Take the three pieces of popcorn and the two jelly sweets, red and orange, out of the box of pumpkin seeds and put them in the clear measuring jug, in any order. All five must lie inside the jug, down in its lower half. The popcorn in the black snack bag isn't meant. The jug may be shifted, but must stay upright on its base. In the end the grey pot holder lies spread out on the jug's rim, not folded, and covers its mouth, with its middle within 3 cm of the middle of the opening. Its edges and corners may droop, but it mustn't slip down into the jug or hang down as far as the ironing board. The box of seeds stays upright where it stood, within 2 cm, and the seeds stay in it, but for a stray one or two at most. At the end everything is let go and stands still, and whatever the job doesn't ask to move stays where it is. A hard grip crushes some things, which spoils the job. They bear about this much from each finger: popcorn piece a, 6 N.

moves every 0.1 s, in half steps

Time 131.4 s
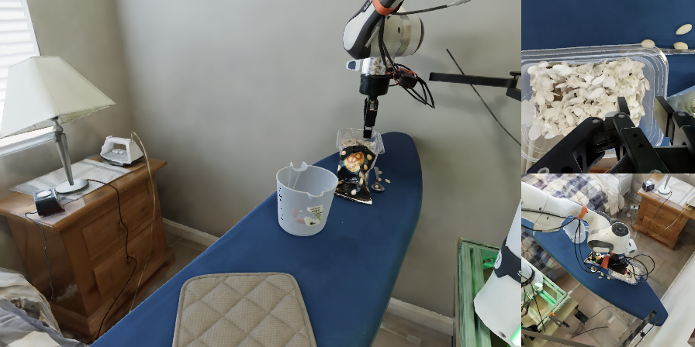C526 R578587490499600500474500403030e596466385

R501506516
R501506508
R499504504
hold
hold
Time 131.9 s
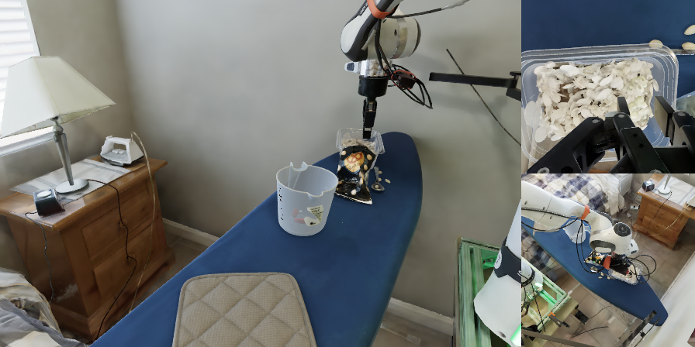C526 R578588492501600500474500403030e595467387

R500496497
R501496496
R501496496
R499496494
R499496494
R499496494
R499496494
R499498494
R499498494
R499500494
R499500494
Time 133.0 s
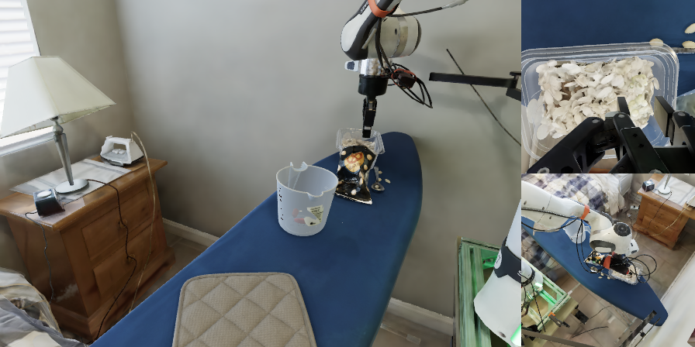C526 R578588492500600500474501403030e595467387

R502502494
R502502494
R502506494495522497491
R502508494493546493491
R502510494491568489493
R503512500490578483500
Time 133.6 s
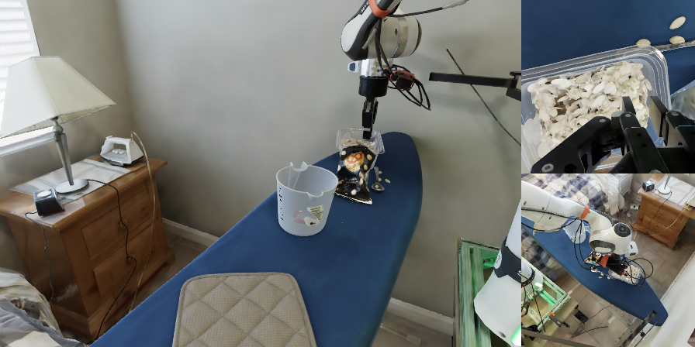C526 R578589489501600497455497411021e595467387

R503512507489582480500
R504514512489584478500
R506520516492568480500
R505524518494550484500
R506536516496532488500
